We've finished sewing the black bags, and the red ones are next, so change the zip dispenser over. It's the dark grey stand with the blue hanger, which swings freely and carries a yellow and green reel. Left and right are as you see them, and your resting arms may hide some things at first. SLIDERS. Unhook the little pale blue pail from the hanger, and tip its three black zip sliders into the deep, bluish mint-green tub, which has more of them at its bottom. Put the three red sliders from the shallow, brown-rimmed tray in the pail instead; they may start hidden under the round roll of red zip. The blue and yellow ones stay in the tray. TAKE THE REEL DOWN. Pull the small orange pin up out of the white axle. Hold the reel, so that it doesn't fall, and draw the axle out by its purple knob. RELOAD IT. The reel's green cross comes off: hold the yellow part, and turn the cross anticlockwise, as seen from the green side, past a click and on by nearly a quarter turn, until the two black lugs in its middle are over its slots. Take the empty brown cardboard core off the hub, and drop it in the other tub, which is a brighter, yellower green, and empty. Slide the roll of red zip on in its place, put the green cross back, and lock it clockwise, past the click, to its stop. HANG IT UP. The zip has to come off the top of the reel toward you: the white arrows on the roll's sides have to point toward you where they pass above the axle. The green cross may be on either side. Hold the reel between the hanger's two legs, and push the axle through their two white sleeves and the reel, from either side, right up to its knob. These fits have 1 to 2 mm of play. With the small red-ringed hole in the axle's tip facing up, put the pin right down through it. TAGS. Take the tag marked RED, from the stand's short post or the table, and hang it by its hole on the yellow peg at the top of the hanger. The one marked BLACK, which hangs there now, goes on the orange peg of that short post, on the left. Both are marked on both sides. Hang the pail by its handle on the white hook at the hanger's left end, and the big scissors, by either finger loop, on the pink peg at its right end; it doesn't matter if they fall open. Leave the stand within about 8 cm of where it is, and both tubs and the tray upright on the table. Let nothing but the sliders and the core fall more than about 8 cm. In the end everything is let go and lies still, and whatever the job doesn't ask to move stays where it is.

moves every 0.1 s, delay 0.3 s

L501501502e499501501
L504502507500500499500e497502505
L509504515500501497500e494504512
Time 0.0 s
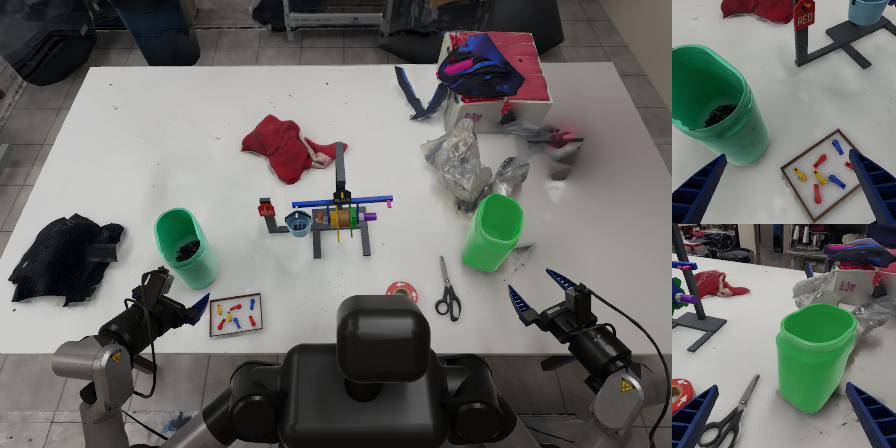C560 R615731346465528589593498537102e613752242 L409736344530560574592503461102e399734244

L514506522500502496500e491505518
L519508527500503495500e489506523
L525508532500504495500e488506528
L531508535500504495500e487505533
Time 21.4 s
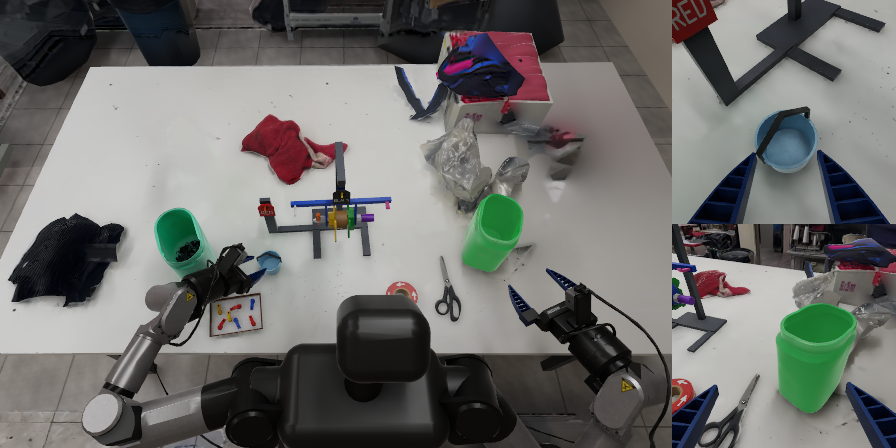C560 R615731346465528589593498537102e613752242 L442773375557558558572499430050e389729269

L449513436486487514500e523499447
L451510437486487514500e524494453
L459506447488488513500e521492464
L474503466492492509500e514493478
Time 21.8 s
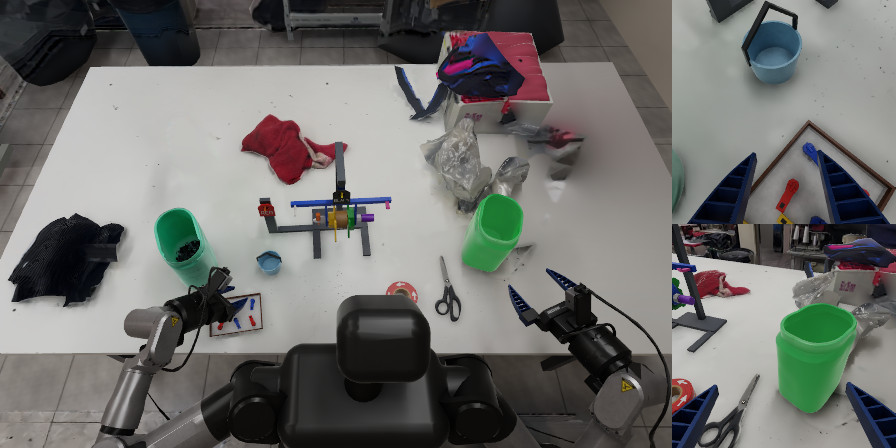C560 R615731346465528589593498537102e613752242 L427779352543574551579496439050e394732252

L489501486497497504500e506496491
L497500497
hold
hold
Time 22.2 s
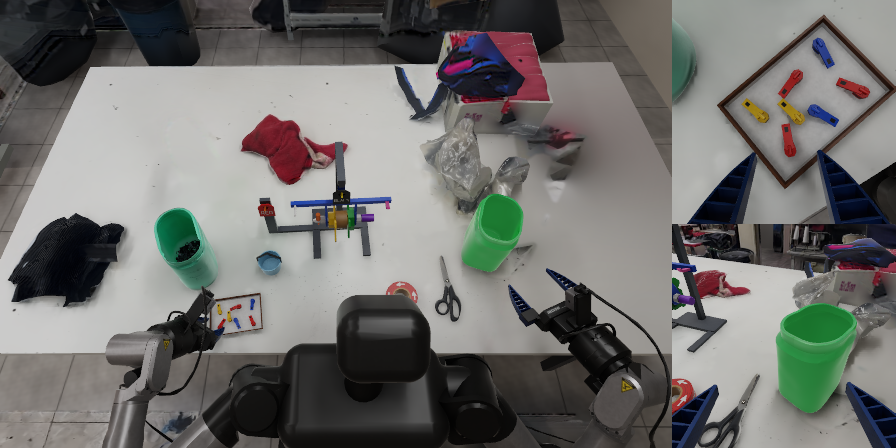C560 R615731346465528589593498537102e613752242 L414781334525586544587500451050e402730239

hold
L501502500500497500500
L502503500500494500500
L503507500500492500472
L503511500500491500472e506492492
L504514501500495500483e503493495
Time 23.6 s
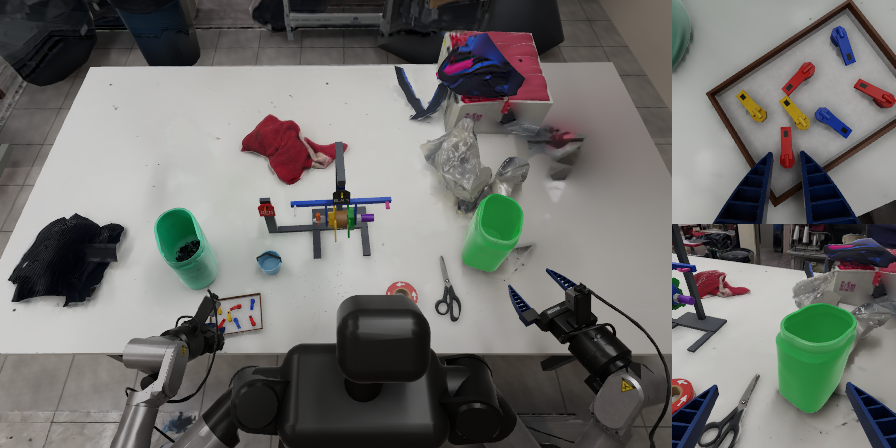C560 R615731346465528589593498537102e613752242 L415789335519587546593500463017e403729237

L500500501501500500490
L500493500
L500487501
L499476501
L500468500
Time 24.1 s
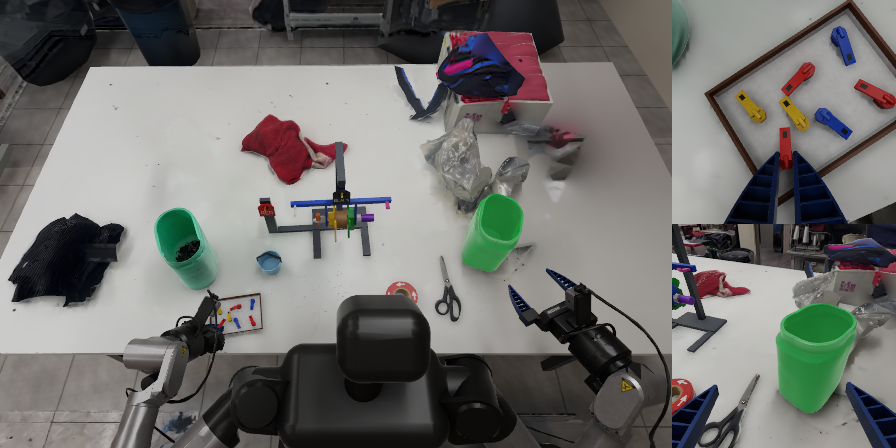C560 R615731346465528589593498537102e613752242 L415789335519586547593500463011e403729237

L498472501
L498480501
L498490500e499490500
L499497500e500491500
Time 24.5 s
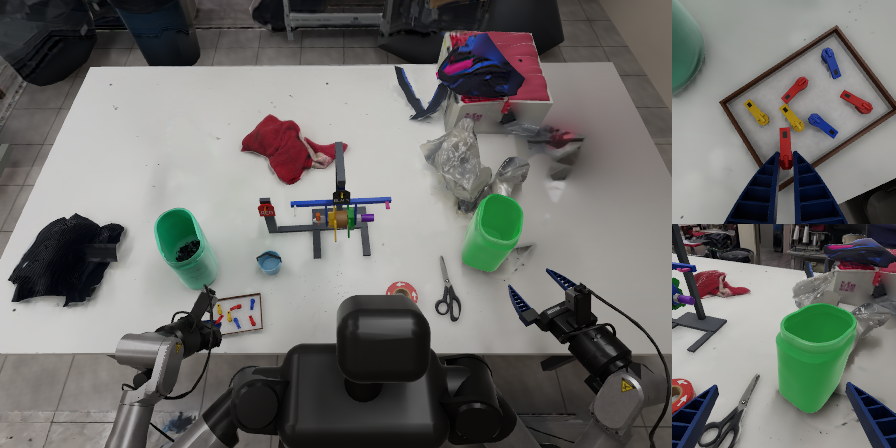C560 R615731346465528589593498537102e613752242 L416780335519586547593499462011e403727238

hold
hold
hold
hold
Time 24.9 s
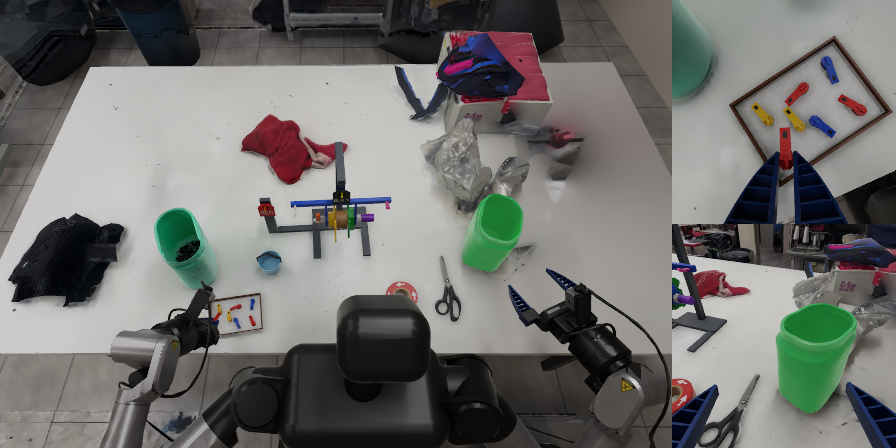C560 R615731346465528589593498537102e613752242 L415776335519586547593500463011e402724238

L502501503e498501503
L508503512501501497490e492506511
L518505525503503495490e485513522
L526505535504504494490e480517533
L533504541504505494490e478517542
L537503544504506494490e479514549
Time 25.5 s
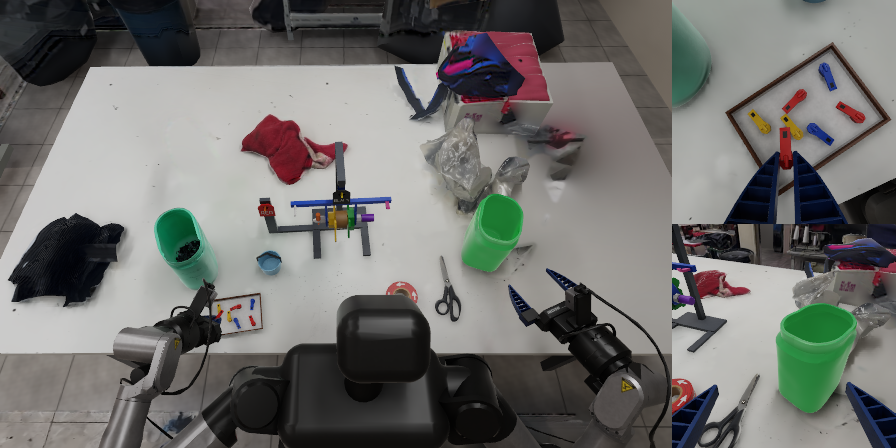C560 R615731346465528589593498537102e613752242 L418777338521585547592498462011e400725242

L538501544504507496490e482508553
L536499541503506499490e485502553
L532497537503505501490e490496550
L526495533504505503490e494491543
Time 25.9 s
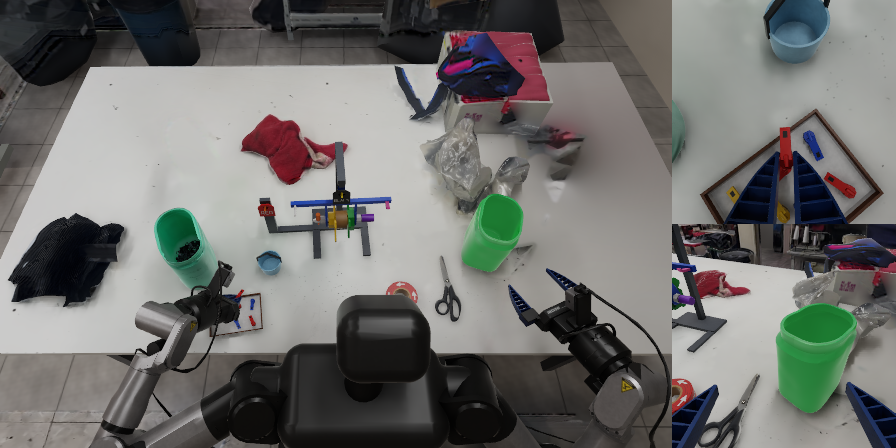C560 R615731346465528589593498537102e613752242 L430779355531581550589493456011e392731257

L518495526504503504490e497488534
L512495520503502503490e499489524
L507497512502501502490e500493515
L502498506e500497506
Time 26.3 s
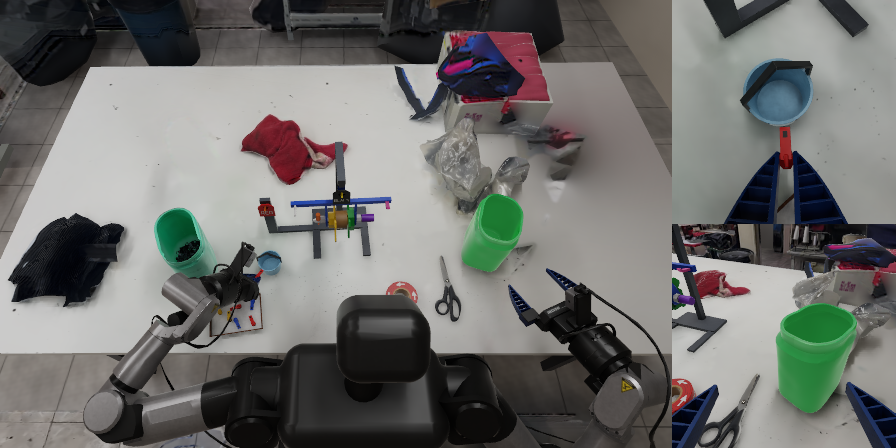C560 R615731346465528589593498537102e613752242 L441778369533579552587496450011e388729276

hold
hold
hold
hold
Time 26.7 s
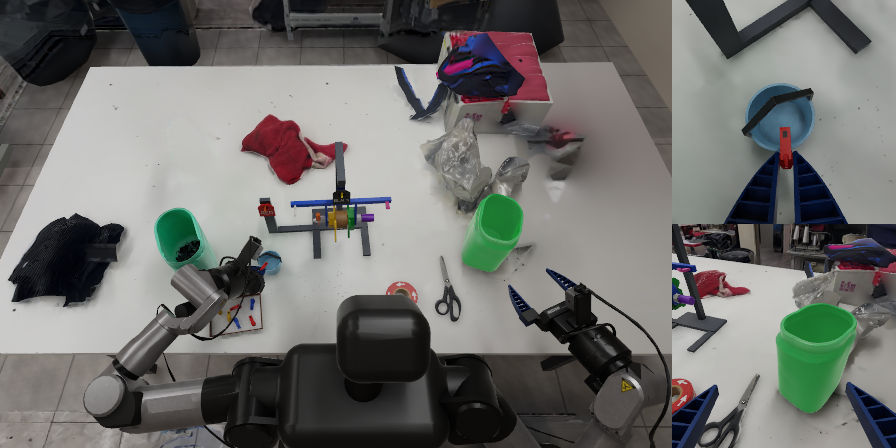C560 R615731346465528589593498537102e613752242 L444777373531579553586500449011e387726282

L503501505500497500490
L506502510500494500490
L507502510500495501490
L507503510500497501490
L507503511500497501490
L503502508
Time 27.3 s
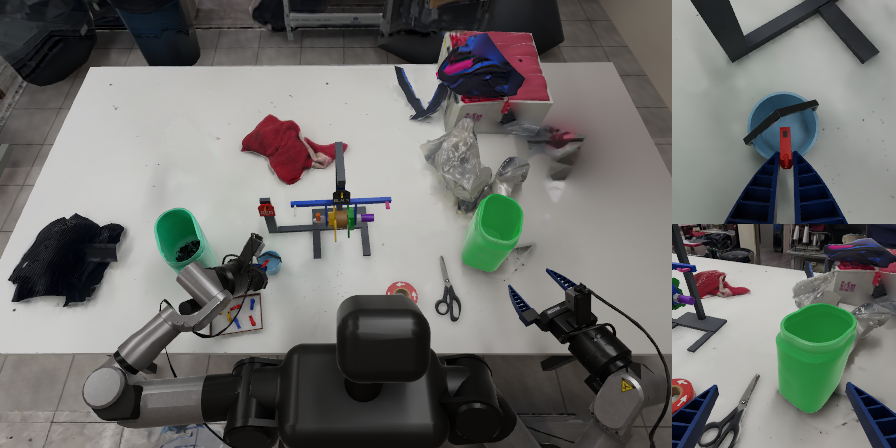C560 R615731346465528589593498537102e613752242 L445777376528579555589499455011e387722285

L500501503500500501514
L500501501500500500510
L500500500500500500507
hold
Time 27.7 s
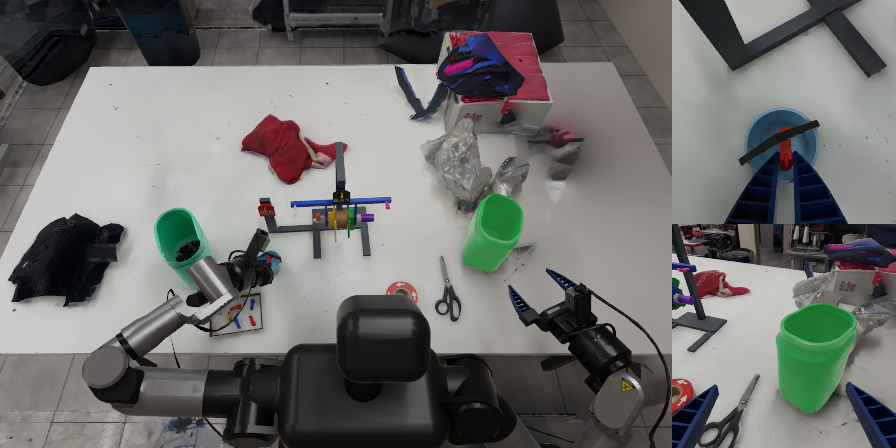C560 R615731346465528589593498537102e613752242 L447778379526579556591500458011e388713290

hold
hold
L497495496
L496490492
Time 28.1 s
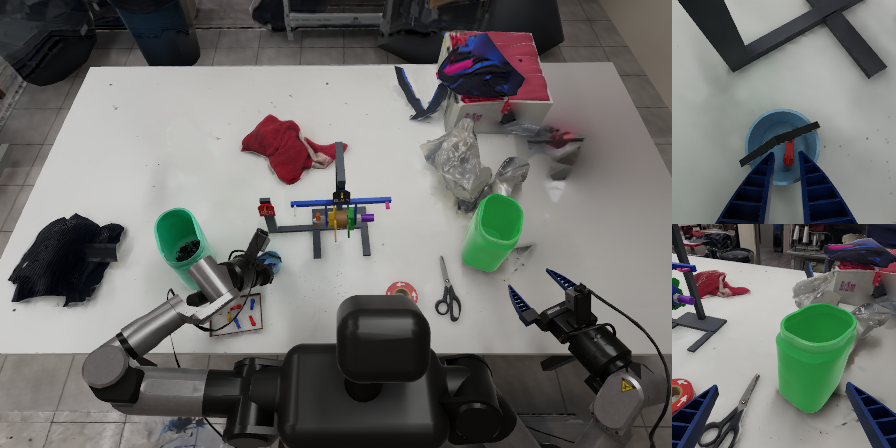C560 R615731346465528589593498537102e613752242 L447778380526579556591500457020e388713290

L493482484
L490476478
L491479482
L493486487
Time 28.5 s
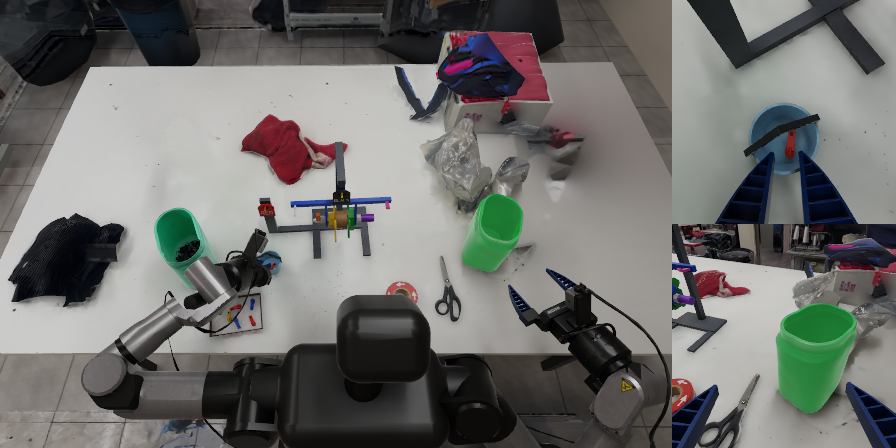C560 R615731346465528589593498537102e613752242 L446775377526579555590501457020e388718287

L497494493
L500497498
L500499499
hold
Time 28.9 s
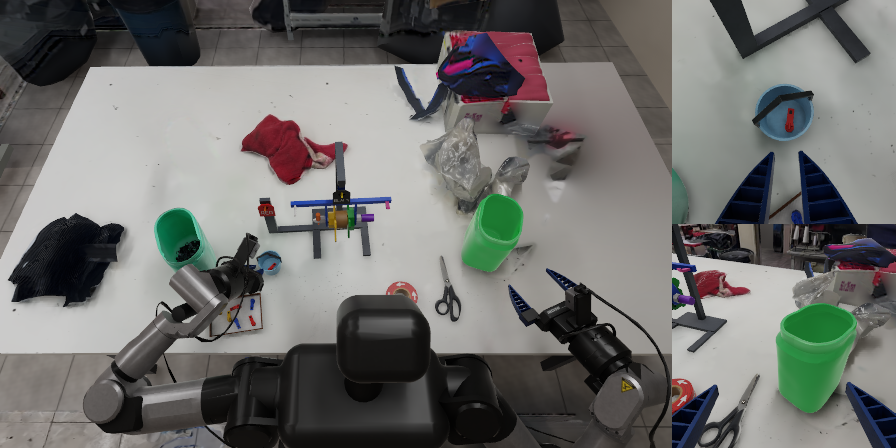C560 R615731346465528589593498537102e613752242 L443768370526579556591500458020e387727281

hold
hold
L500501499e500501499
L497504497499502501500e500501497
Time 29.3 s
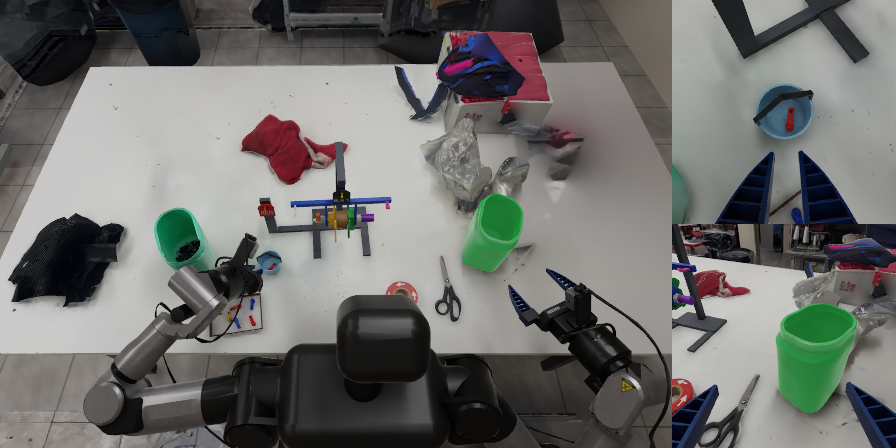C560 R615731346465528589593498537102e613752242 L443768370526579556591500458020e387728280

L492508494498504502500e500502494
L488511491496506502500e500502491
L485513488495507503500e500502489
L483514486495508503500e501502487
L482515484496510502500e501502485
L481514482496510502500e502501483
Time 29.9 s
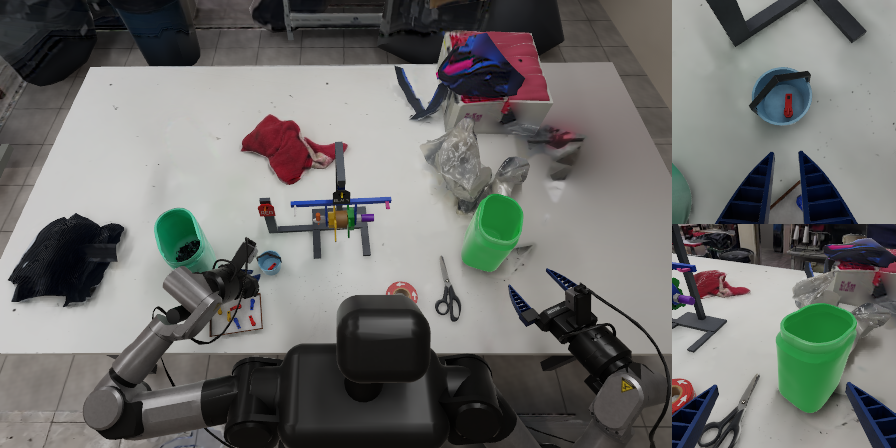C560 R615731346465528589593498537102e613752242 L440771367528582550587501450020e387728277

L481513481496510502500e502499484
L482511481497511501500e502498484
L483509481497510500500e502498484
L484507483498509500500e503498486
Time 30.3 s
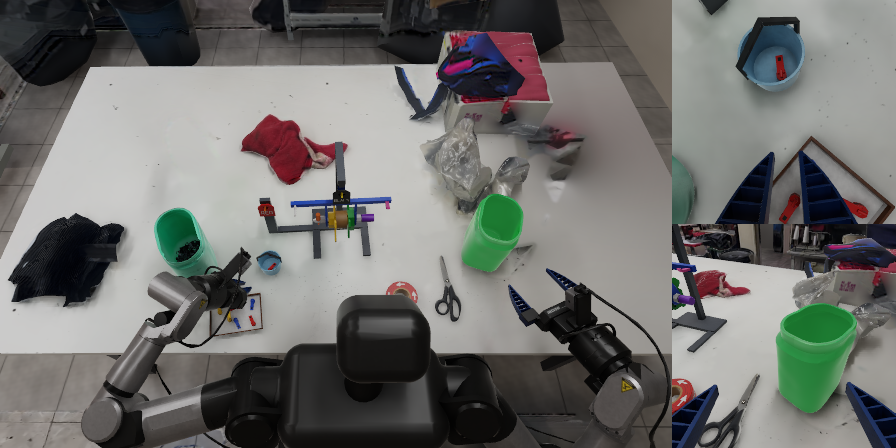C560 R615731346465528589593498537102e613752242 L433777360532586541577502437020e388729272

L486505485499508499500e503498487
L488504487500506499500e502498488
L491503491500504500500e502498491
L494502495e501498495
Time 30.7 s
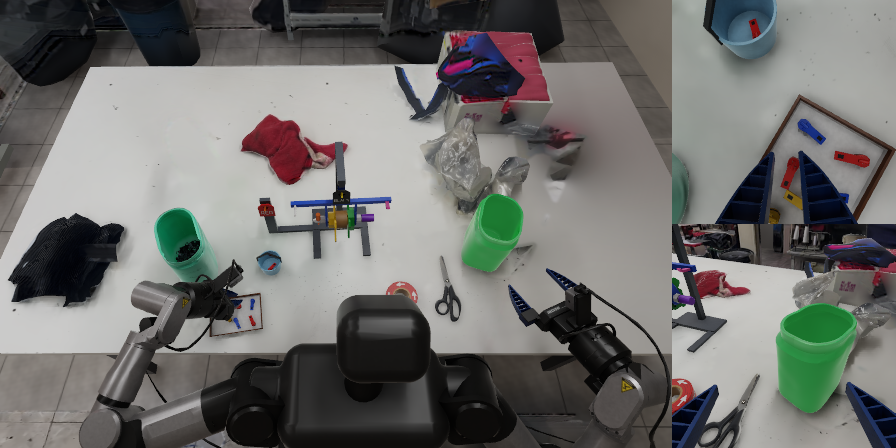C560 R615731346465528589593498537102e613752242 L428780352537587533566500425020e389728266

L497500498e501499498
hold
hold
hold
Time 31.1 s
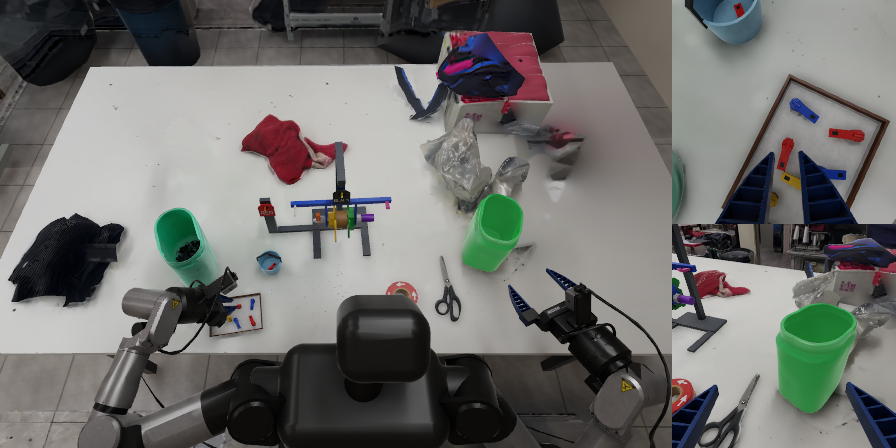C560 R615731346465528589593498537102e613752242 L425781349539587531562500421020e390727263

hold
L500504501
L501509501
L502513501
L503514501
L503514501500499500500e500493500
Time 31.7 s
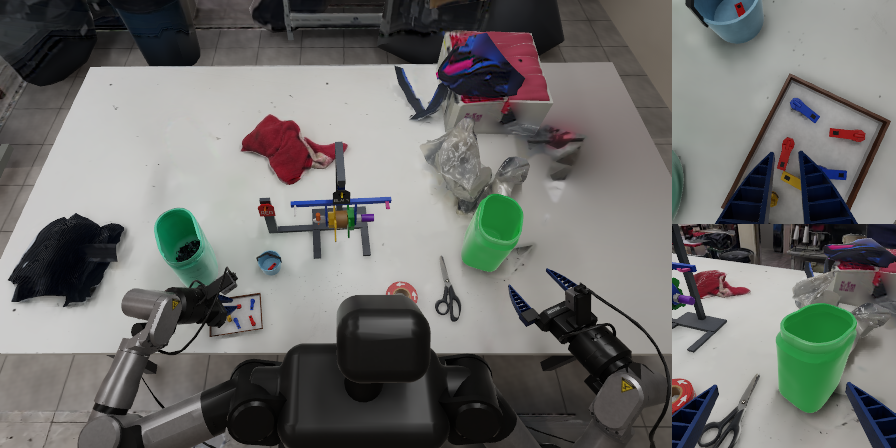C560 R615731346465528589593498537102e613752242 L425782349539587531562500421020e390727263

L503513502e500493500
L502512500
L502507500500500500480
L501502500500500500480
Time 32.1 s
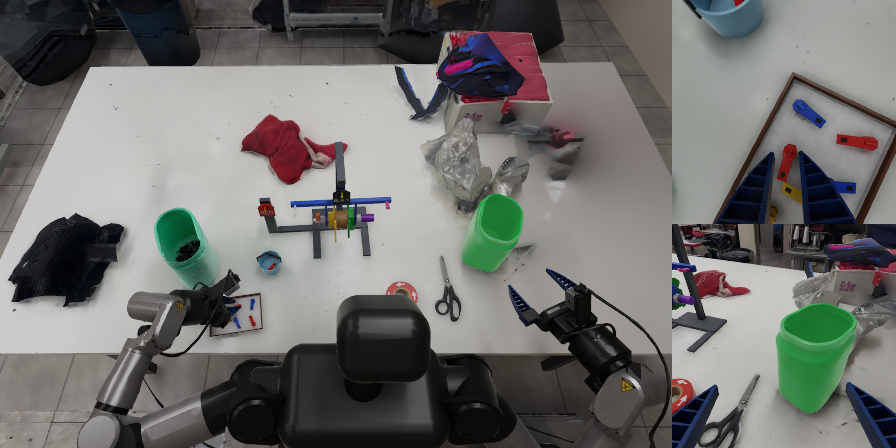C560 R615731346465528589593498537102e613752242 L426787350539586532563500422020e390727263

L501500500500500500492
L500500500500500500492
L500500500500500500492
L501494500
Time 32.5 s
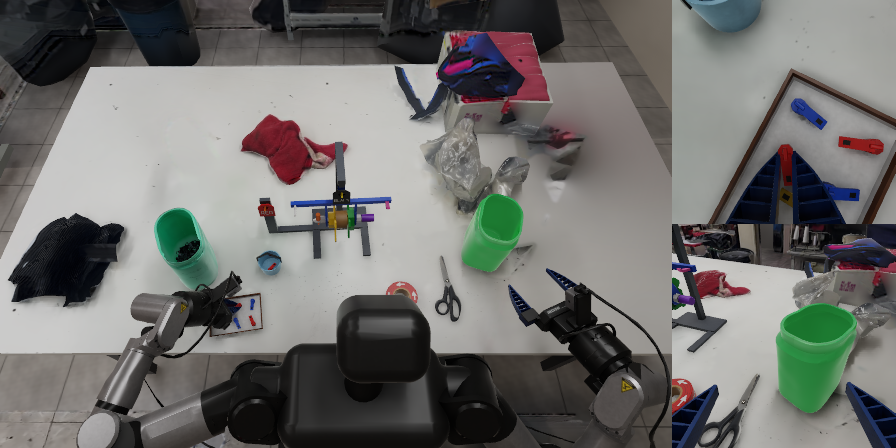C560 R615731346465528589593498537102e613752242 L426789350539586532563500423009e390726263

L501488500
L500475501
L500467501
L500471503
L500479503
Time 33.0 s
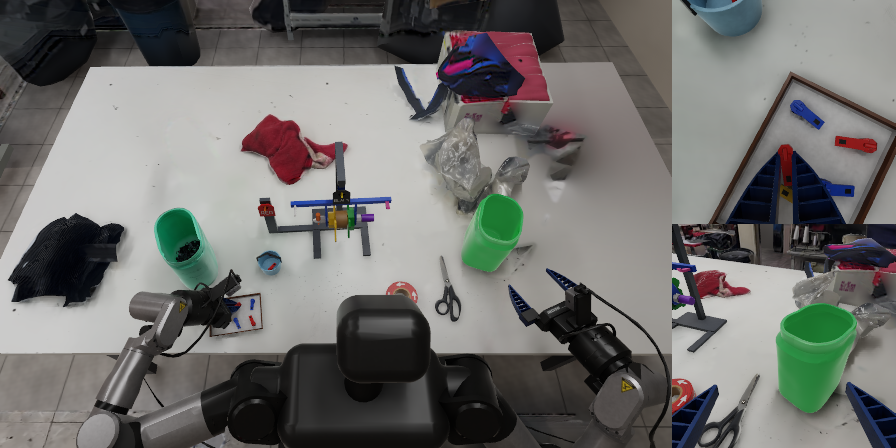C560 R615731346465528589593498537102e613752242 L426786349539587531563499423009e390726263

L499489501e500490500
L499496501e500491499
hold
hold
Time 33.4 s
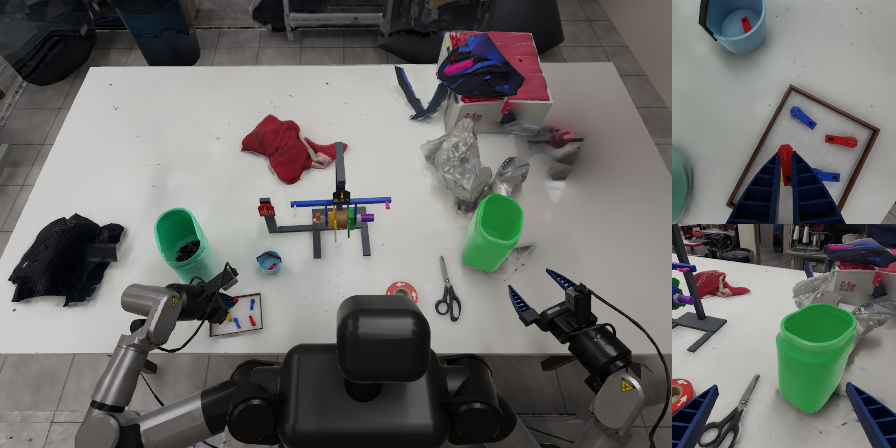C560 R615731346465528589593498537102e613752242 L426776350539586532563500423009e389724264

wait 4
L501500503e499502502
L505503509501497499492e498507506
L510506518501493498492e498514511
L517506524502491497492e497519518
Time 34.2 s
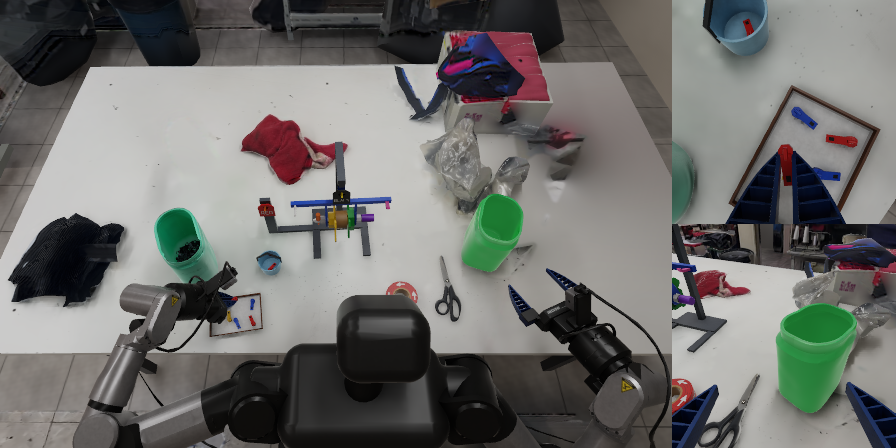C560 R615731346465528589593498537102e613752242 L426776350539586532563500423009e389723264

L523504530504491497492e497521523
L528501533505492497492e498521527
L530497532505493496492e499518529
L530494529505495496492e500514527
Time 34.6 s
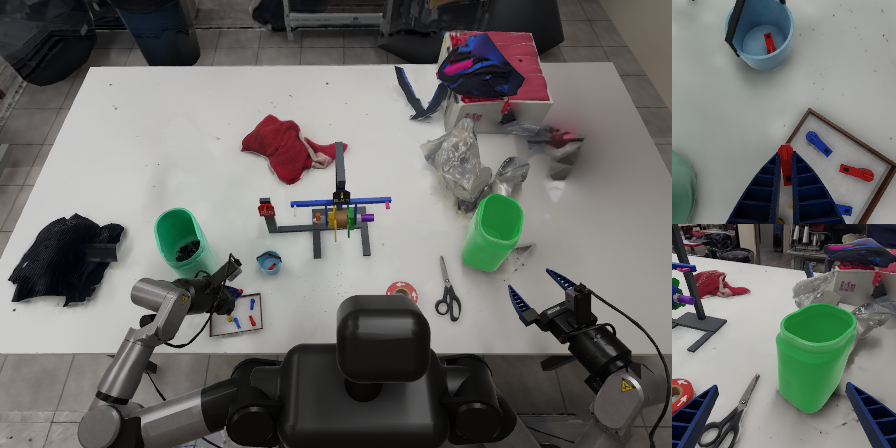C560 R615731346465528589593498537102e613752242 L430778358537585538572499431009e388727269

L525494522505497497492e501510522
L517495514504498498492e501506514
L508498505e501503506
L503499501
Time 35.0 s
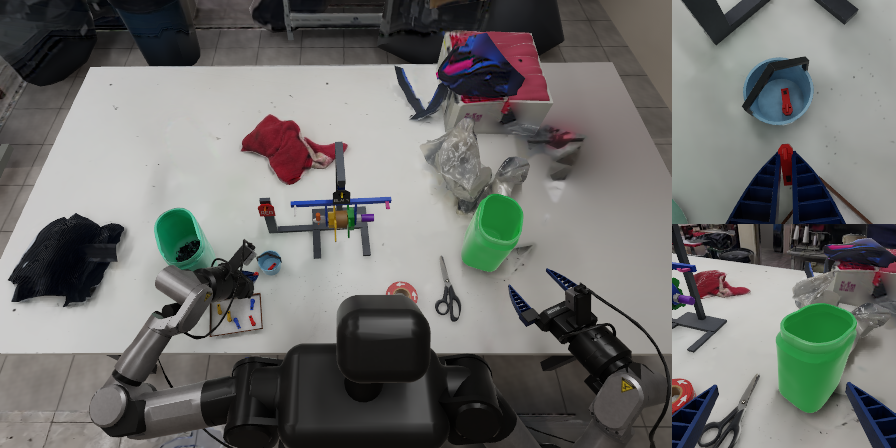C560 R615731346465528589593498537102e613752242 L440778370537580547579499439009e388734279

hold
hold
hold
L505501505
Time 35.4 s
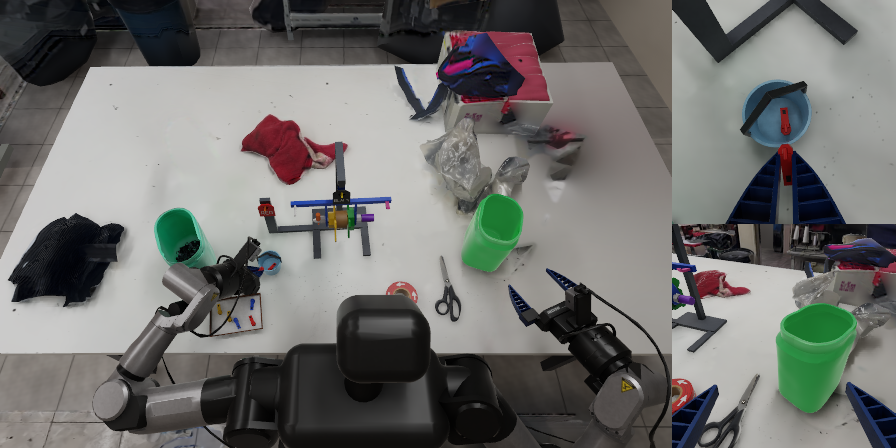C560 R615731346465528589593498537102e613752242 L443777373537579549580500440009e388735282

L508502510
L508502512
L505501508
L505502508
L506503511
L505502509
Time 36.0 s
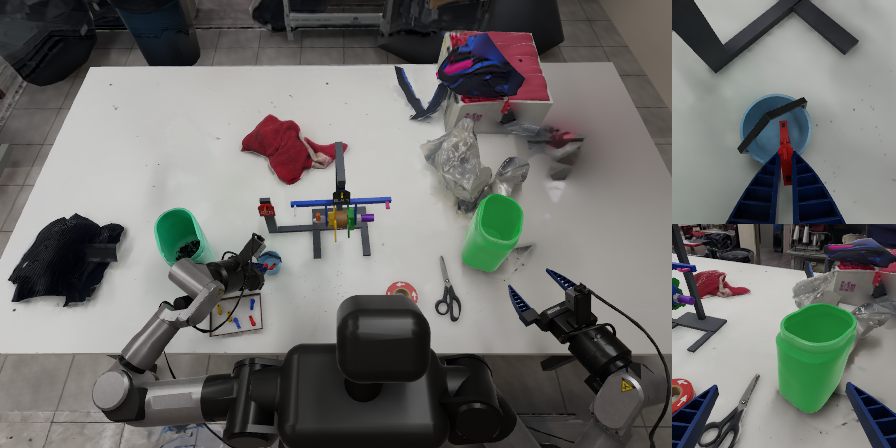C560 R615731346465528589593498537102e613752242 L446777376537579549580500440009e388732286

L502500504500500500514
L500500501500500500512
L499500501500500500509
hold
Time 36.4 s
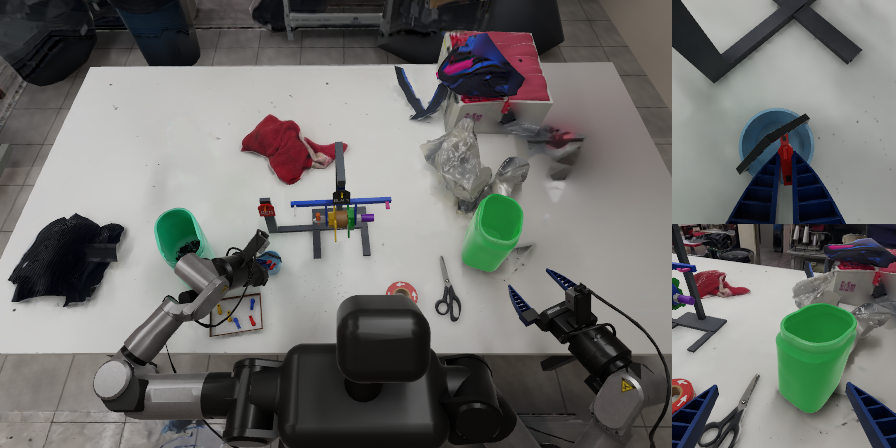C560 R615731346465528589593498537102e613752242 L448778379537579549580500440009e388731289

hold
hold
L497494496
L495489493
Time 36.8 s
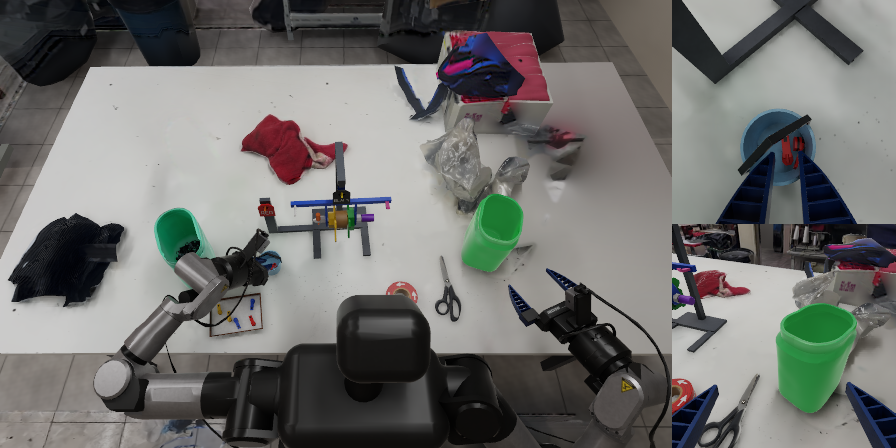C560 R615731346465528589593498537102e613752242 L447778379537579549580500440019e388731289

L489482486
L485478480
L486482483
L489488487
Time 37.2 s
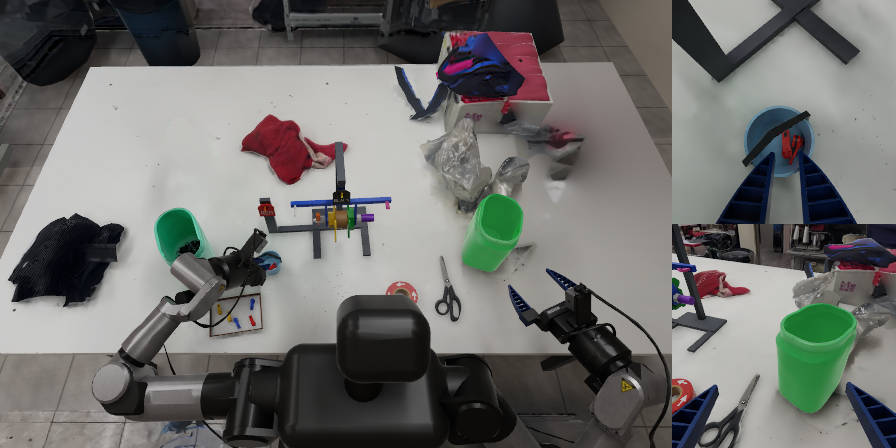C560 R615731346465528589593498537102e613752242 L446775377537579549580500440019e388731288

L494494493
L498498497e499495495
Le499494497
hold
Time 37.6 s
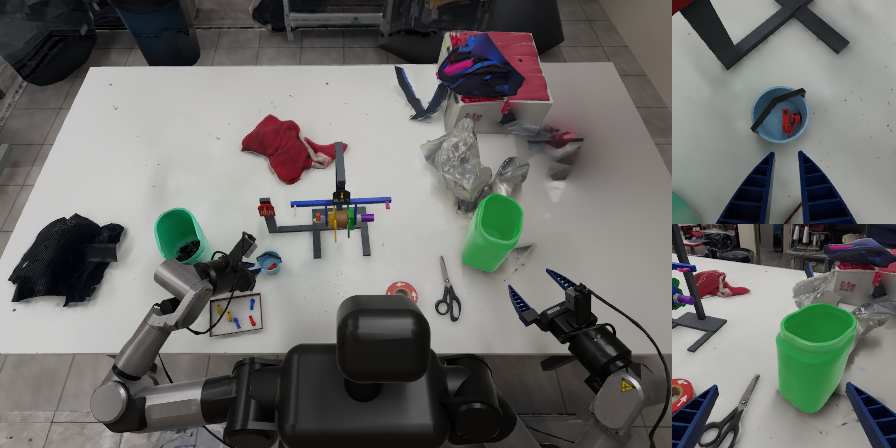C560 R615731346465528589593498537102e613752242 L441768371537579549580500440019e388733282

hold
hold
L502501499499500500500e500497501
L507504495495499500500e499490505
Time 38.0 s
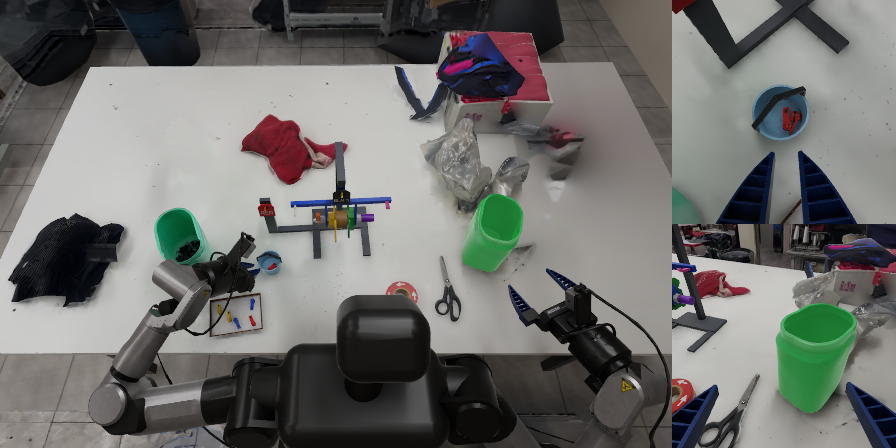C560 R615731346465528589593498537102e613752242 L441768371537579549580500440019e388731281

L514508489491498500500e499481510
L518511484487497500500e500472514
L518514478483494501500e501464517
L513516473480491503500e504458518
L507517469479488505500e508454517
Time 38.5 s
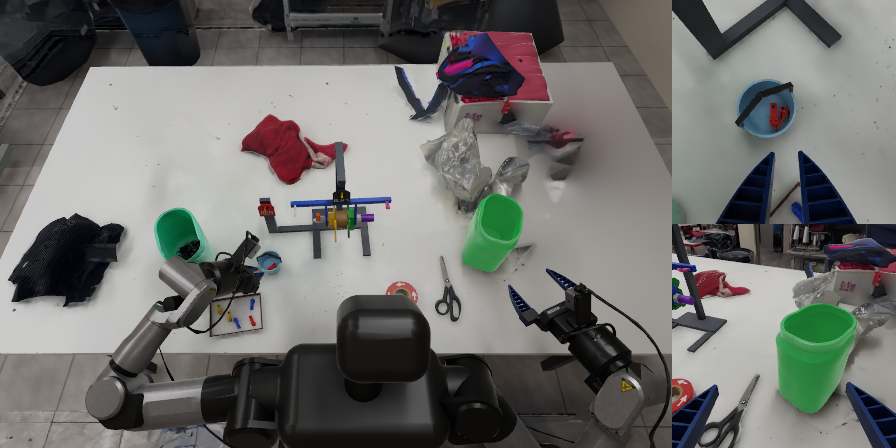C560 R615731346465528589593498537102e613752242 L445770368537583543582493443019e387726284

L499517467479484508500e512452515
L491515466480480510500e516451512
L484511468482478511500e518453507
L480510468484477511500e520458505
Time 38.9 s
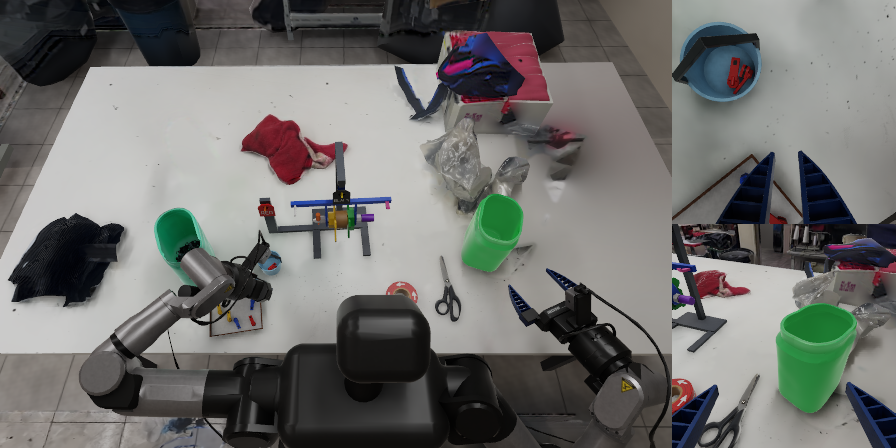C560 R615731346465528589593498537102e613752242 L450777356528593522590482461019e390709290

L478505473488478511500e520463501
L480501478491480510500e518469500
L484500484494484508500e515477500
L490500491497491505500e509487499
